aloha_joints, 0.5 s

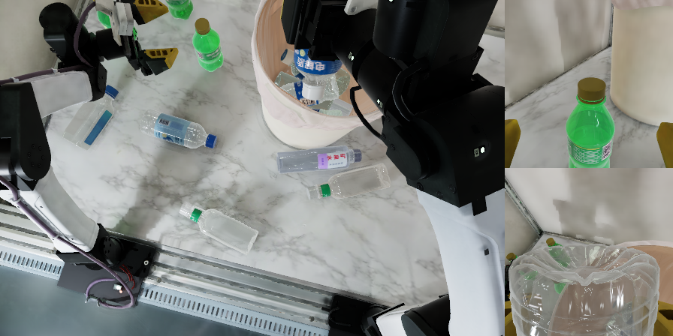R joints 37 108 134 -53 4 15, 421 -10 412, 75 47 -46, 42 -88 -21, 61. L joints 16 120 62 54 77 4, 472 263 161, 48 -88 0, -88 -48 0, 90. Camera 143 8 759, 16 4 -99, 24 -97 0
[0.287, 2.095, 1.080, 0.946, 1.345, 0.067, 0.96, 0.650, 1.889, 2.335, -0.919, 0.072, 0.260, 0.65]

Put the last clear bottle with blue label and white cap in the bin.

[0.287, 2.095, 1.080, 0.946, 1.345, 0.067, 0.97, 0.605, 1.998, 2.348, -0.925, 0.135, 0.277, 0.58]
